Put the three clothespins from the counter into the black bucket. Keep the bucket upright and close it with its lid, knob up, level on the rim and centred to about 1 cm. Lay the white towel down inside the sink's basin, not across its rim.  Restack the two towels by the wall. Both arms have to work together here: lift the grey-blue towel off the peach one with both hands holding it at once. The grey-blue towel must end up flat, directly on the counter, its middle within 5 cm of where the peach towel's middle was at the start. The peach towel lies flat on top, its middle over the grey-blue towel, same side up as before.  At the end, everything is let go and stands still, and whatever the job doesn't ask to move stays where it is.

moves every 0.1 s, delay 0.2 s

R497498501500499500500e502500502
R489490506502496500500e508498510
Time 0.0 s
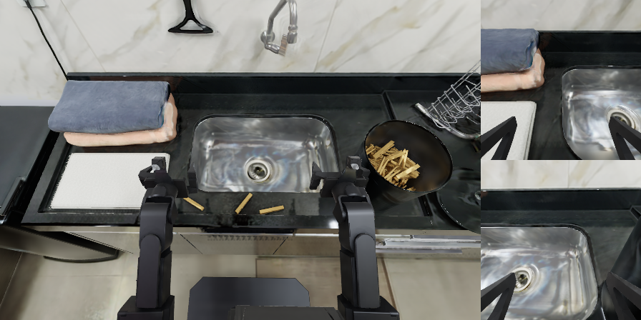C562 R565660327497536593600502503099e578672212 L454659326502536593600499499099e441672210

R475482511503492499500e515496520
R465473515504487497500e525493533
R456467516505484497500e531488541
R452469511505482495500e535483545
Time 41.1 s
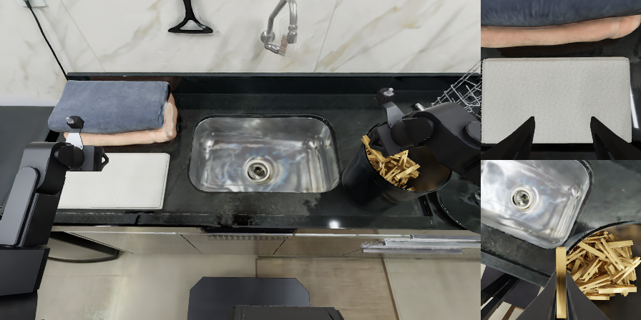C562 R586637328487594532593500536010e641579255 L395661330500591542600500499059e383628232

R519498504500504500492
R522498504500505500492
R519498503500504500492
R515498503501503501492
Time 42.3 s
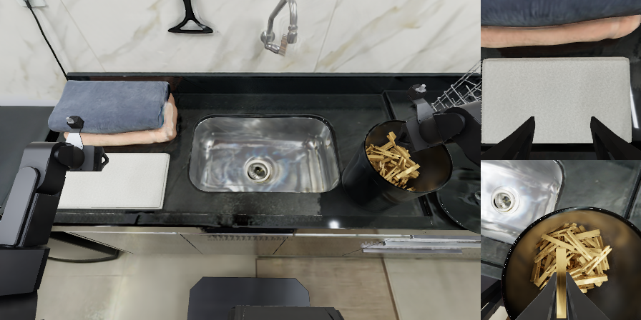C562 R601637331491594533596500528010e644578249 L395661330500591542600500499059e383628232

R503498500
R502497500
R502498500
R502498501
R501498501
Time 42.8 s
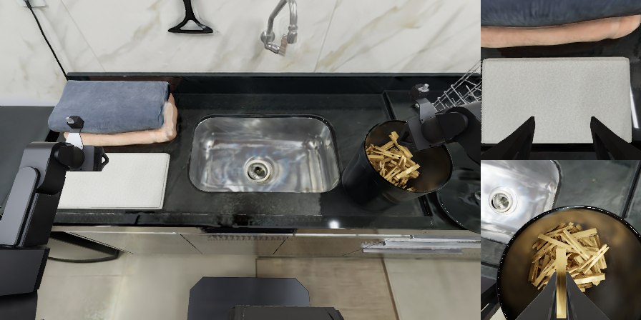C562 R602637331492594533596499526010e644578248 L395661330500591542600500499059e383628232

R501498501
R501498501
R501498501
R500498501
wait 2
R500507500
R500516500
R501530499
R501542497
R501537495497499499492
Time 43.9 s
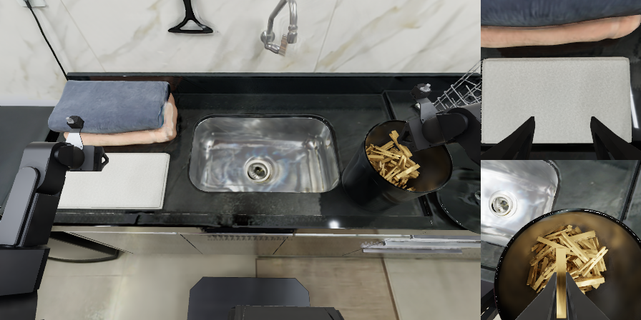C562 R603638332491593535597500525010e644578248 L395661330500591542600500499059e383628232

R498534496497499499492
R497533499
R496531497498498499492
R497524496497498498492
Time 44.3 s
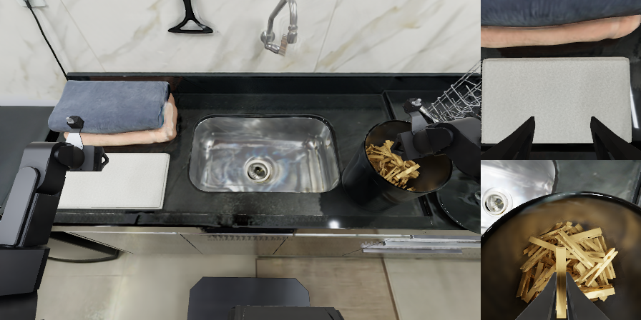C562 R604649332490593535597501524009e644581249 L395661330500591542600500499059e383628232

R498513498
R496509499
R496509498499499499532
R496509497499499499532
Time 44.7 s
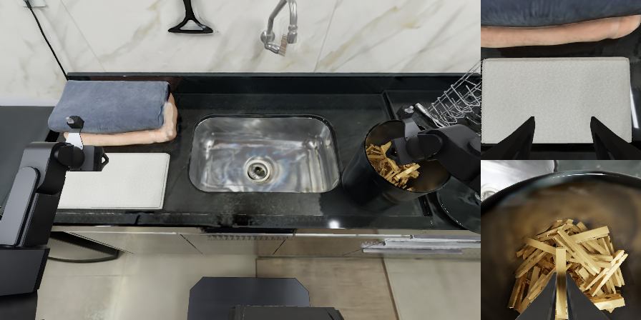C562 R604655332491594534597501524009e643583251 L395661330500591542600500499059e383628232

R495509497498498499525
R495508497498498499506
R496506498
R499503498
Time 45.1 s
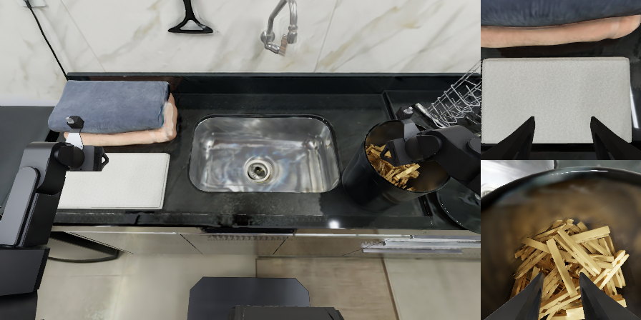C562 R604656331491594534597501524039e643584251 L395661330500591542600500499059e383628232

hold
R499492499
R499484499
R502464502
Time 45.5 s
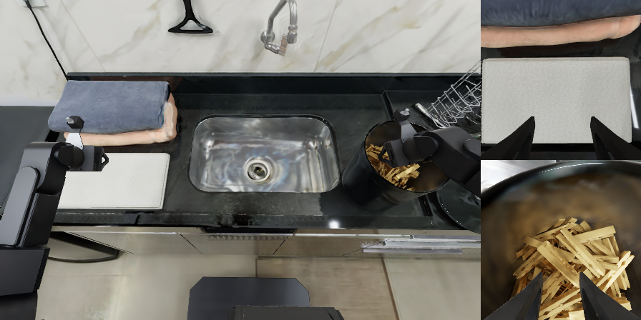C562 R603658331491594532597500525039e643584252 L395661330500591542600500499059e383628232

R502446504503501501500
R515445504505507501521
R524456499503511502521
R532472493500514502512
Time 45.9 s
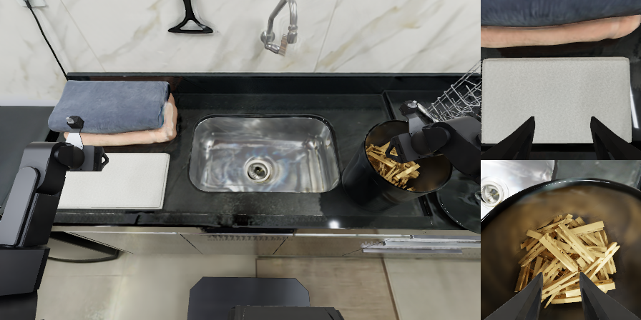C562 R605648330494595530597499523044e644581249 L395661330500591542600500499059e383628232

R535477495501515502500
R529481496502512502500
R531484496502512501500
R536486495501513501500
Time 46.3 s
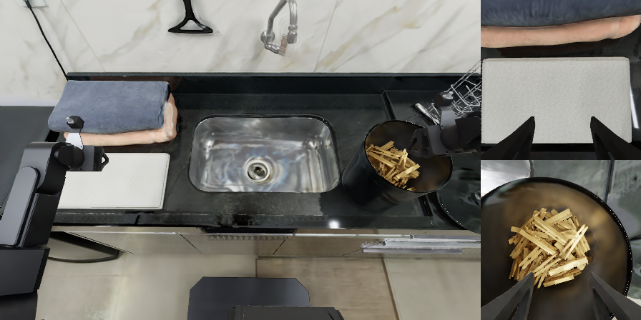C562 R616640327498596529600501506059e646577243 L395661330500591542600500499059e383628232

R537487496501513501500
R539490496502512501500
R538492495502511502500
R542494492501512501500
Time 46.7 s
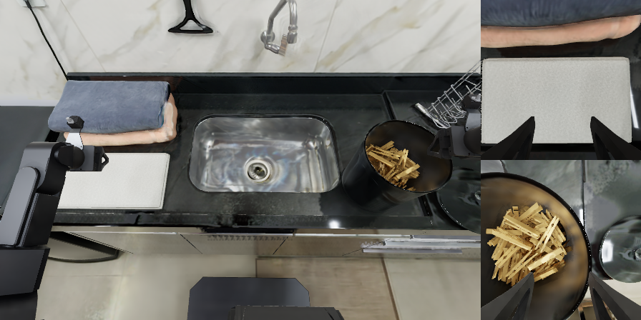C562 R627639324502596527600500493059e648577238 L395661330500591542600500499059e383628232

R529494495501508501500
R528495495501508501500
R532498494501509501500
R542499490500512501500
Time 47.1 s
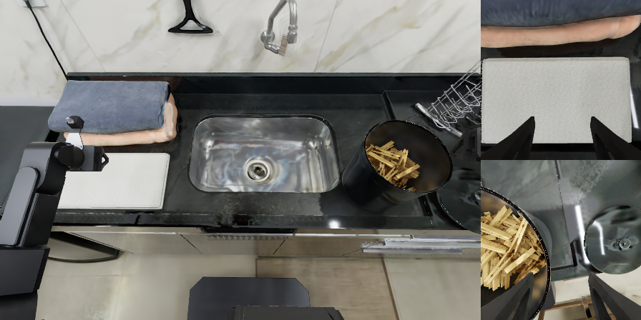C562 R640639321505596527598501480059e649576233 L395661330500591542600500499059e383628232

R531500491500509501500
R529500492500508501500
R531502491499509502500
R542503488499512501500
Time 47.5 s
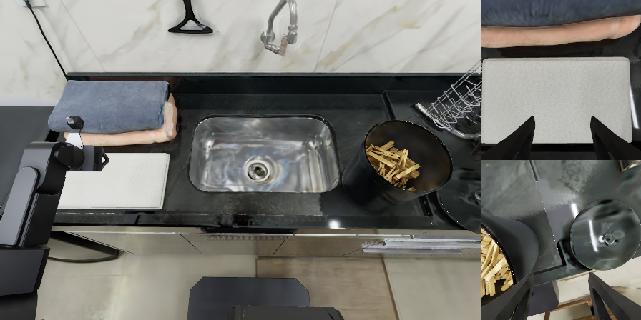C562 R651640319507596526595501470059e649575231 L395661330500591542600500499059e383628232

R531501489500509501500
R530501489500509501500
R533502490500509501500
R541503488499512501500
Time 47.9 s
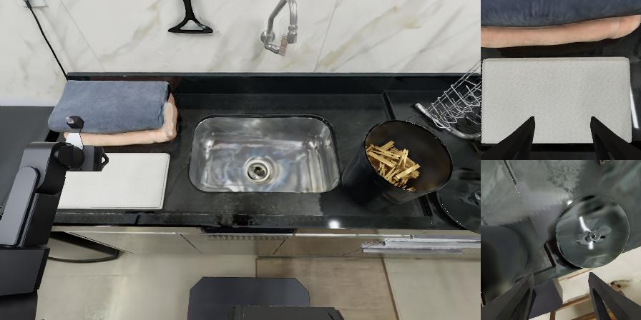C562 R662641316509597524592501461059e650575230 L395661330500591542600500499059e383628232

R529502490499509501500
R526510491499509501500
R526518491499510501500
R528519490498510500500
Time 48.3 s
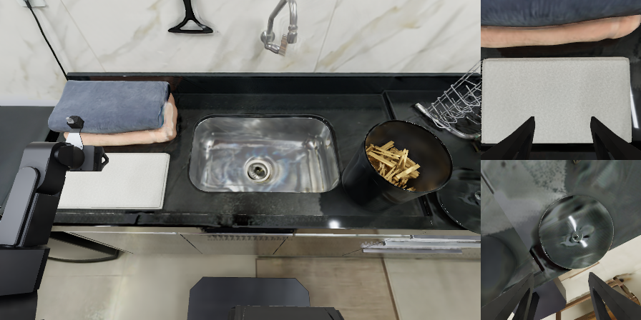C562 R674642313511597522587501451059e649576230 L395661330500591542600500499059e383628232

R517524496499508501500
R509531501500508501500
R507538499498508501500
R504522498498505501500
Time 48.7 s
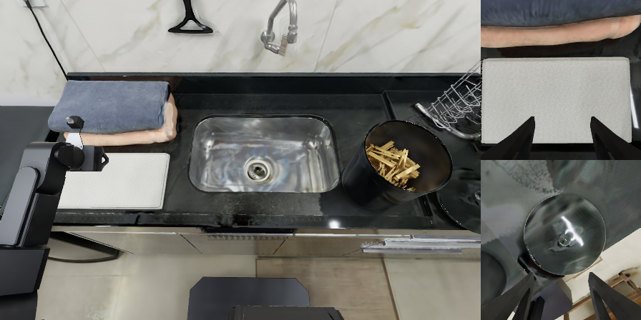C562 R682651311513597520580501441059e649577233 L395661330500591542600500499059e383628232

R506517498499505500500
R506518500500505500500
R504523499499505501500
R502518501500504501500
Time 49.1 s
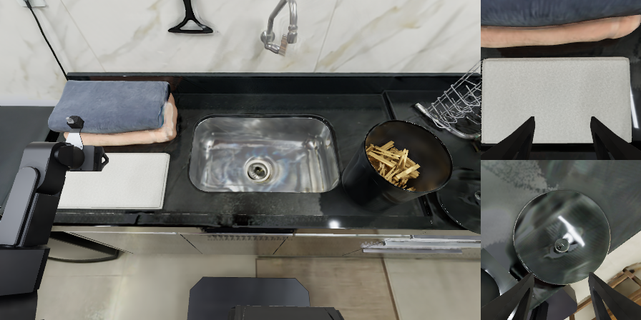C562 R684661310515597517576500435059e648581238 L395661330500591542600500499059e383628232

R504513499500504501500
R504510499500503501500
R503506500
R501505501500502501500
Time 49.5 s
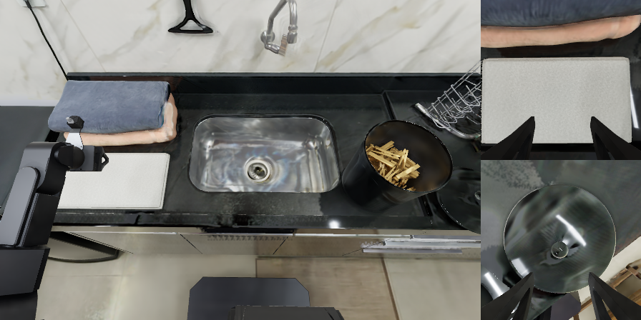C562 R685668310515598515573500432059e647584242 L395661330500591542600500499059e383628232

R501506501
R501507501500502500500
R501507500
R500507500501502501500
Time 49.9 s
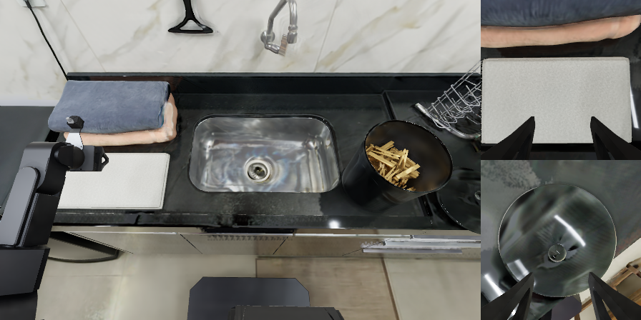C562 R686670310515598515572499431059e646585243 L395661330500591542600500499059e383628232

R500505500
hold
R500499502
R500499502
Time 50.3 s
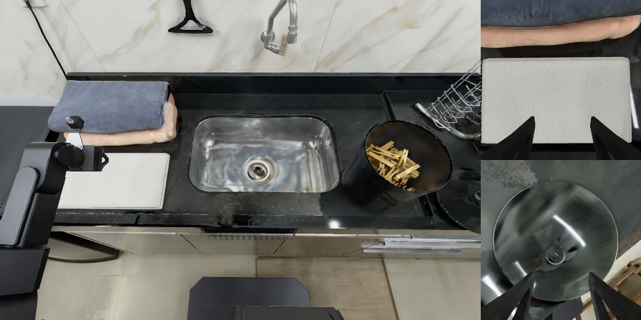C562 R686673310515598514571499430059e646587244 L395661330500591542600500499059e383628232

R500499502
R499499502
R499499502
hold
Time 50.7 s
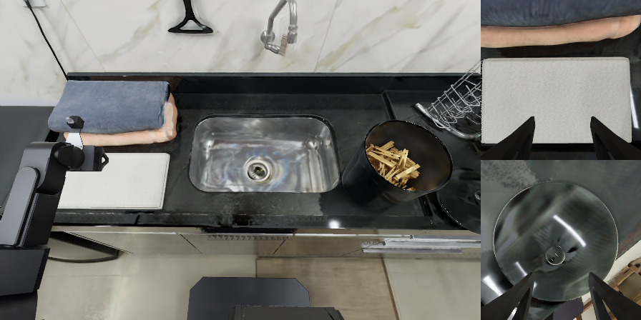C562 R686673310515598514571499429059e646587244 L395661330500591542600500499059e383628232

R499506503
R499513505
R499522505
R500526505
R502522501
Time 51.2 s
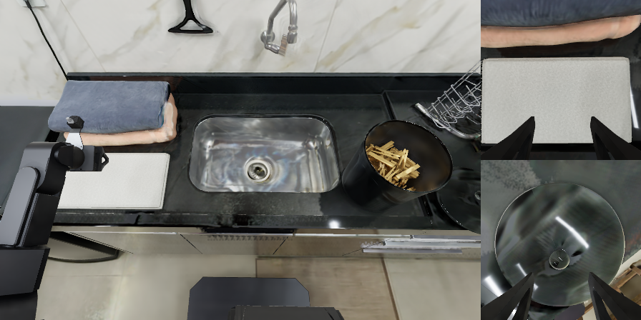C562 R685676312515598516571501430059e645589247 L395661330500591542600500499059e383628232

R504517498
R505512497
R504512498
R501509499
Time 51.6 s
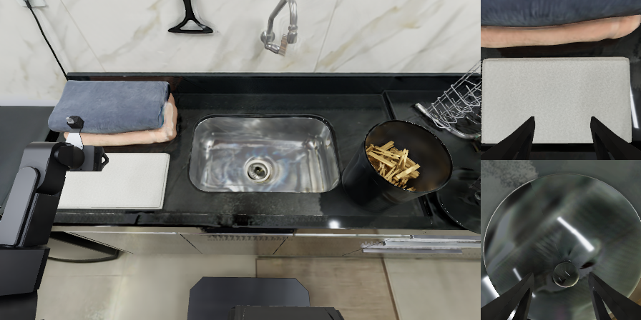C562 R685684313515598515571500430059e642594252 L395661330500591542600500499059e383628232

R500506499
R501502499
hold
hold
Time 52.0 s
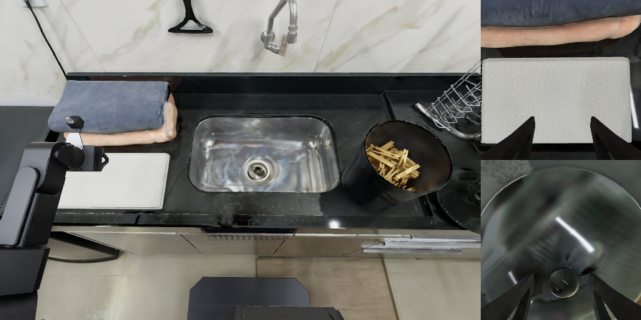C562 R685687312515598515571500429059e641596253 L395661330500591542600500499059e383628232

hold
R500500500500501500460
R500500500500501500460
R500500501500500500460
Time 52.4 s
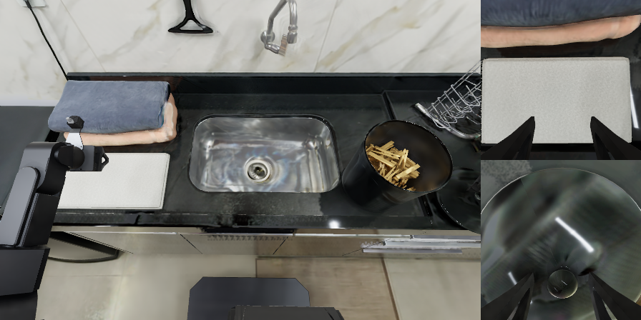C562 R685688312515598515571500429059e641596253 L395661330500591542600500499059e383628232

R500500501500500500472
R500500500500500500472
R500500500500500500472
R502493499
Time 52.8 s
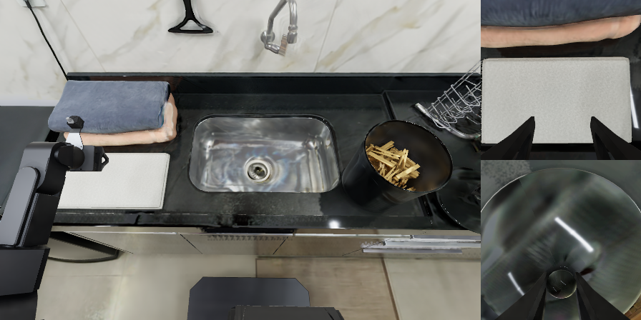C562 R686688312515598515570500429029e641596253 L395661330500591542600500499059e383628232

R503487499
R507470500500498500490
R510454501501496500490
R512437503503494499490
R509434500502491498490
R503434501502488499490
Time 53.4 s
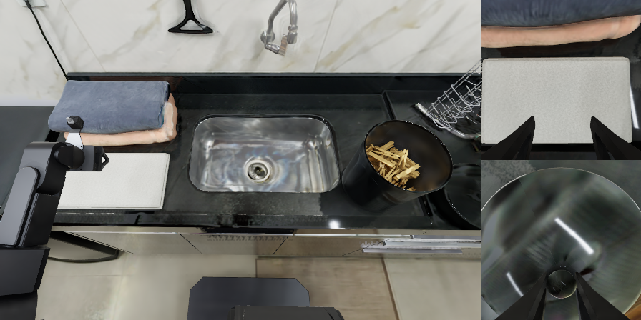C562 R687677312513598514572500431029e643591249 L395661330500591542600500499059e383628232

R499435503502487500490
R496437503502487500490
R495439503503487499490
R483447505503487499490
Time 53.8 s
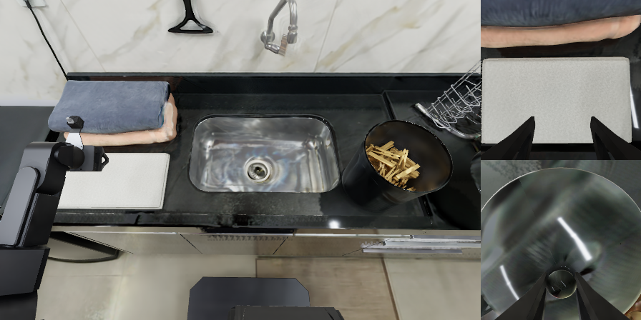C562 R688656312511598515582499442029e647580241 L395661330500591542600500499059e383628232

R470454508503487500490
R461469510503486500490
R461480510503488499490
R463486506502490499490
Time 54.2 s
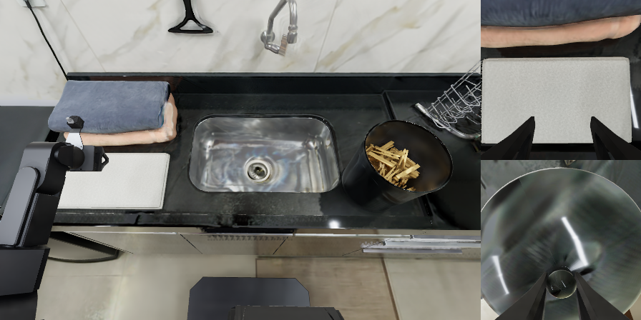C562 R680636314508598517591500459029e649574233 L395661330500591542600500499059e383628232

R476488504502493500490
R475489505502494500490
R471491505502494499490
R461491508502491499490
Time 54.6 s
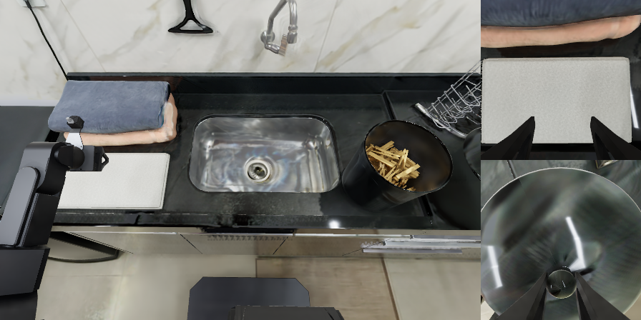C562 R667634316505598518595500470029e649574231 L395661330500591542600500499059e383628232

R472492506502493499490
R473492506502493499490
R468492507502493499490
R459493510502491499490
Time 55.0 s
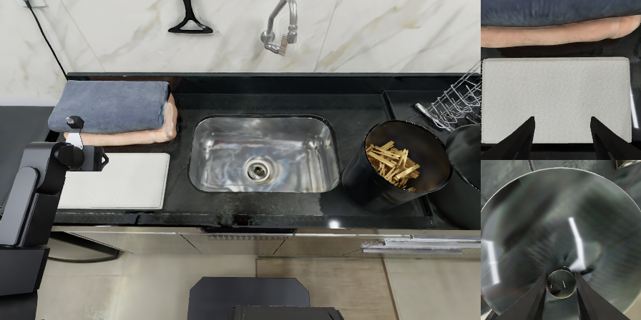C562 R656634317504598518597500477029e649574231 L395661330500591542600500499059e383628232

R468493509502492499490
R468493508502492500490e498493507
R468493507502494499490e497492508
R459495508501491499490
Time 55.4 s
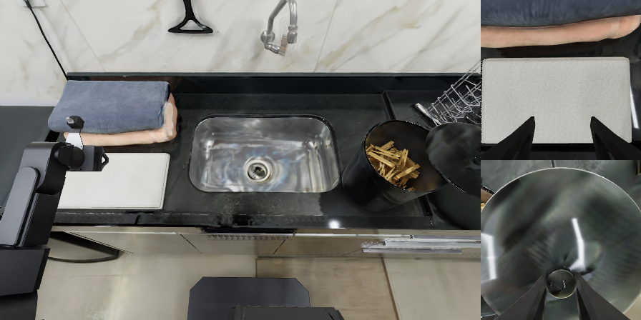C562 R644633320503598519599500484029e648574234 L395661330500591542600500499059e383628232

R466497507501491500490
R469497505501493500490
R469496505501494500490
R461497506501491500490
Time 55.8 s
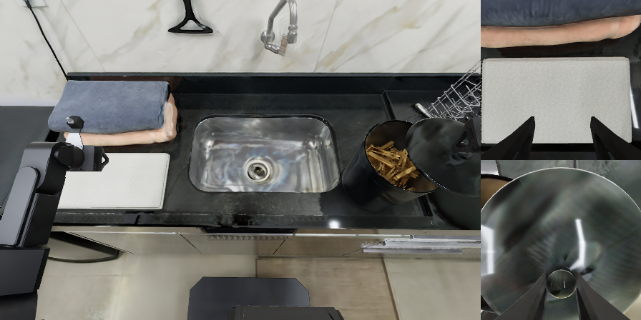C562 R632633323501598519600500492029e647572238 L395661330500591542600500499059e383628232

R467497506501492500490
R474497503501494500490
R480497502501496499490
R479497502501495499490e495491509
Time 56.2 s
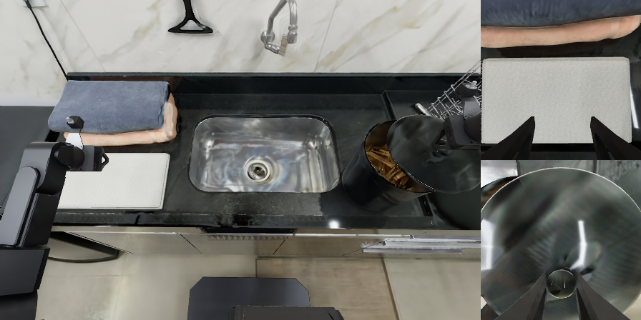C562 R621633325500598520600500500029e646572243 L395661330500591542600500499059e383628232

R482498502500495500490e495491509
R487495501500497499490
R490495502501498500490
R490495502501497500490
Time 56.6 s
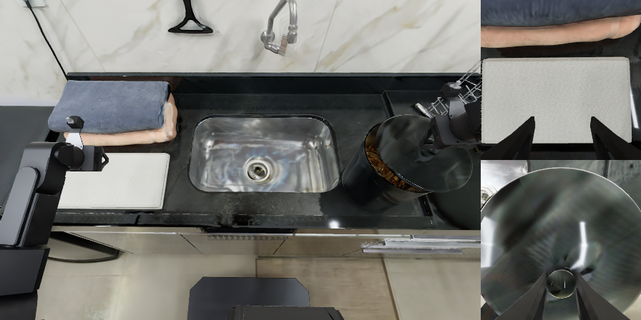C562 R615634326499598520600500504029e644571246 L395661330500591542600500499059e383628232

R491495501
R490495501501497500490
R489495501501497500490
R491495501
